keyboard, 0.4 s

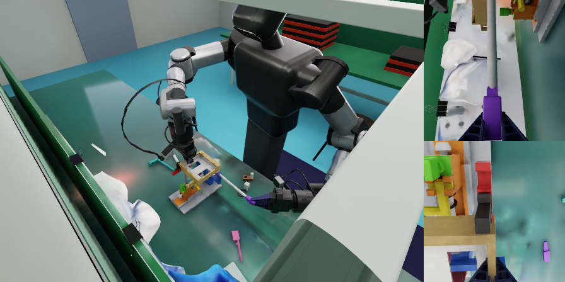R -108 718 690, 0 100 0, -68 0 74, 6. L 155 745 509, -100 0 6, 0 100 0, 16. Camera 871, 0 65 76, 100 0 0

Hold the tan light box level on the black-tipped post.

R> x6 L> a18 w20 x16
